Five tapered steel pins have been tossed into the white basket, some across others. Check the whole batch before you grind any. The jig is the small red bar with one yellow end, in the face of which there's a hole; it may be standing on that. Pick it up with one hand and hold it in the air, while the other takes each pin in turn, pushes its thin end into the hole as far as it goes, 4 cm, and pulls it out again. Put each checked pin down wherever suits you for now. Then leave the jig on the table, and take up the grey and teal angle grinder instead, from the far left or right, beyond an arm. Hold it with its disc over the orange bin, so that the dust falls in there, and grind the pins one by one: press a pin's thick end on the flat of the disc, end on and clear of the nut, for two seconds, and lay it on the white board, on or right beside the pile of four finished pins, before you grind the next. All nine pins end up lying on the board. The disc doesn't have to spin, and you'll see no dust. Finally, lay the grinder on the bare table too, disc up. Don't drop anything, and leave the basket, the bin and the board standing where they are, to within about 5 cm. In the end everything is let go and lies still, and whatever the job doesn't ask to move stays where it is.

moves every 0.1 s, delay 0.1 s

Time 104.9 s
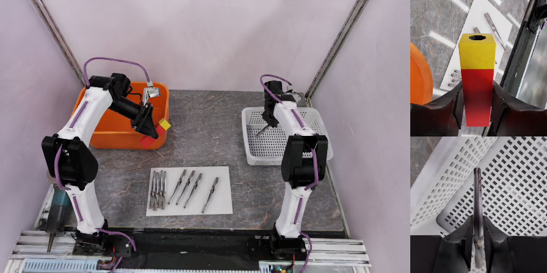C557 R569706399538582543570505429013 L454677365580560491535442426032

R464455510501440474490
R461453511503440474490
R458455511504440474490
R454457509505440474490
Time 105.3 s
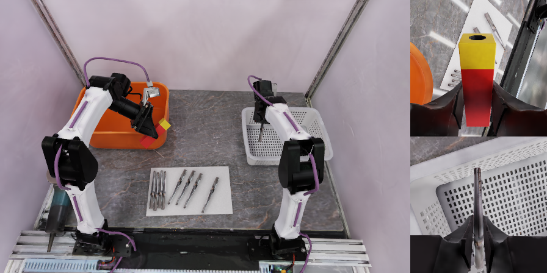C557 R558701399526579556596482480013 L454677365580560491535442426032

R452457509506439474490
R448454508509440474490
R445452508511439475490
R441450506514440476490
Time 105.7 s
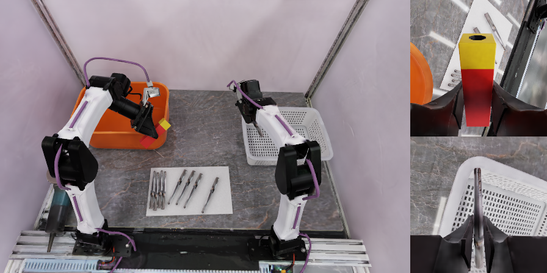C557 R544695400507577563585462536013 L454677365580560491535442426032

R438448505515440477490
R434446503518440477490
R431444500520440478490
R427438496524440480490
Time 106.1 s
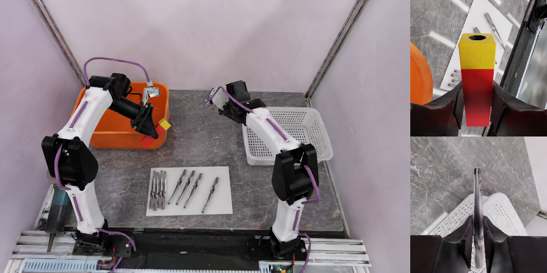C557 R527690399487576563541446573013 L454677365580560491535442426032

R425432493526440483490
R423426488529440485490
R421423484531440486490
R426424479532446488490
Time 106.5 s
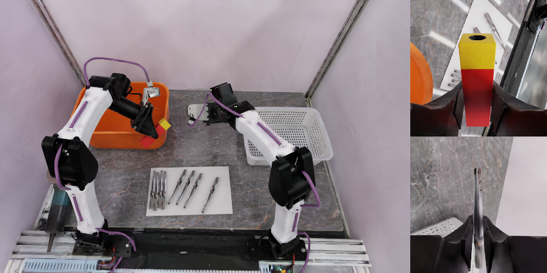C557 R506683396465574558485435574013 L454677365580560491535442426032

R430427475532452491490
R441438474526464496490
R450447475520473500490
R461456480515482503490
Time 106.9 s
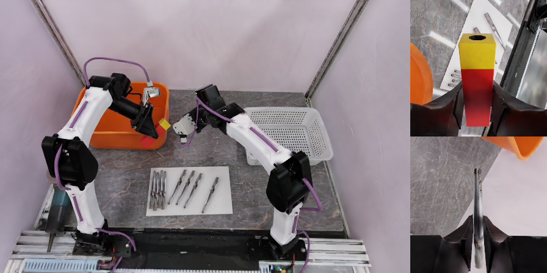C557 R486675389449570550448428547013 L454677365580560491535442426032

R469463483511487505490
R477467488509492506490
R482469491508494506490
R487469495508496506490
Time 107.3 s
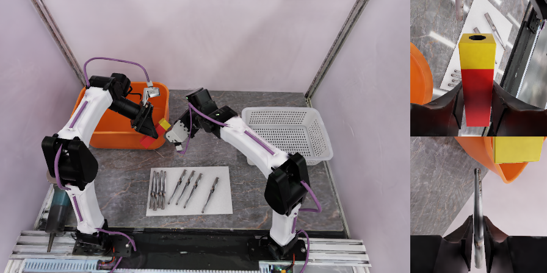C557 R478674384445569546442428538013 L454677365580560491535442426032

R490469498508497507490
R492469500507498507490
R493469500507498507490
R493469500507498507490
R493469500507498507490
R493469500507498507490
R493470500507498506490
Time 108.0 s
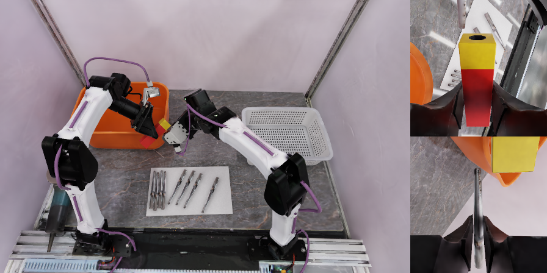C557 R477673383444569545441428536013 L454677365580560491535442426032

R494473501507498506490
R496482501505499504490
R499494502
R500505502
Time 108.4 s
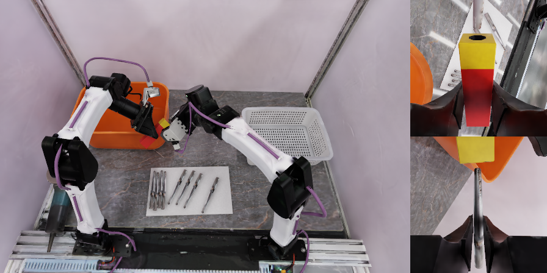C557 R475664383439562549445422530013 L454677365580560491535442426032

R501509501
R500509501
R500509501
R501509501
R501509501
R500508501
R500508501
R500508501
R501510500
R501512498497500498490
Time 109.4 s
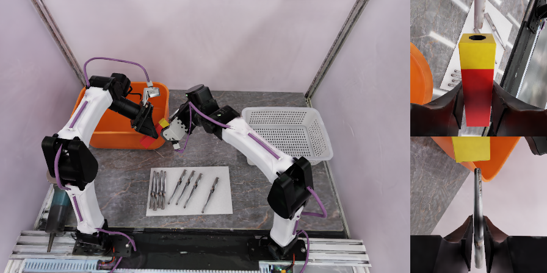C557 R475664383438561549445422530013 L454677365580560491535442426032

R499511497497500498490
R497512495497499498490
R494513493497498498490
R492513491497498498490
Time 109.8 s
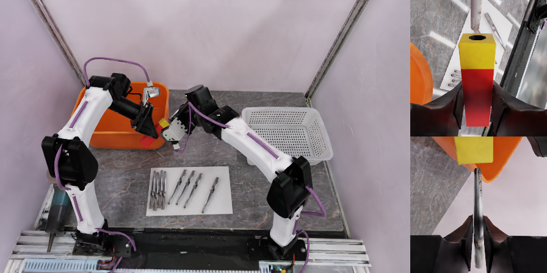C557 R475665383439562549445422530013 L454677365580560491535442426032

R494511492498498498490
R496511494498499498490
R500510496498500498490
R501510498
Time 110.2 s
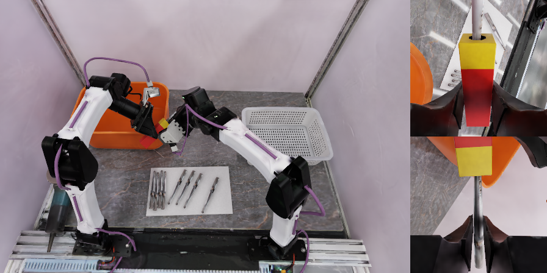C557 R473666381438562547444422529013 L454677365580560491535442426032

R501510498
R501510498
R501510498
R501508498
R501505499
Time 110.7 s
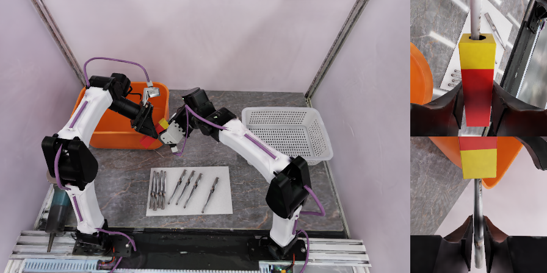C557 R473667381438563547444423530013 L454677365580560491535442426032

R501505500
R502505500
R502505500
R501504500
R502504499
R501504499
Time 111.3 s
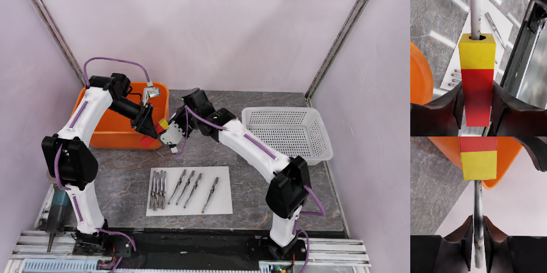C557 R472667381438563547444423529013 L454677365579560491535442426032

R501504499
R501503499
R501503499
R501503499
R501503499
R501503499
R501503499
R501503499
R501503499
R495506495498498499490
R488508490498496499490
R489508491498497498490
R492506493498498498490
R496504497
hold
